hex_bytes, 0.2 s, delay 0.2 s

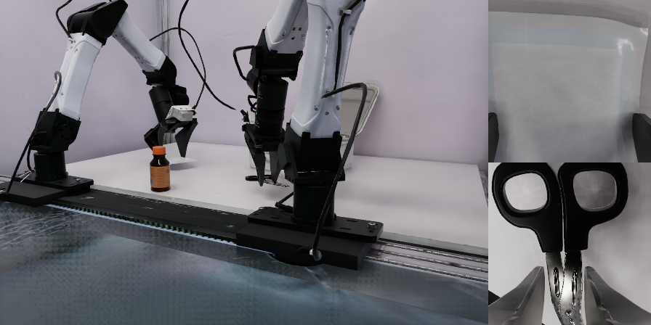R 49 185 810, -9 94 32, 96 0 27, 19. L -207 200 1140, 34 87 -35, -71 0 -70, 74. Camera 237, 0 19 98, 100 0 0

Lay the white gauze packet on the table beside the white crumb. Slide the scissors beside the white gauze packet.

7897F58678038217CCFFF8008008008008008009A2
